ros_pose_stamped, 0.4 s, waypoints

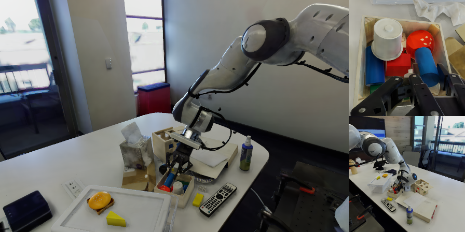R 611 11 66, 2 70 -71, 95 20 22, 30. Camera 149 530 629, 60 -71 -37, -77 -63 -3
pose: {position: {x: 0.6115, y: 0.0113, z: 0.0655}, orientation: {x: -0.551, y: -0.743, z: -0.311, w: 0.217}}
gripper: {position: 0.0297}

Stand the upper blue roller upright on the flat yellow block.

pose: {position: {x: 0.6033, y: 0.0064, z: 0.0800}, orientation: {x: -0.551, y: -0.743, z: -0.312, w: 0.217}}
gripper: {position: 0.0004}
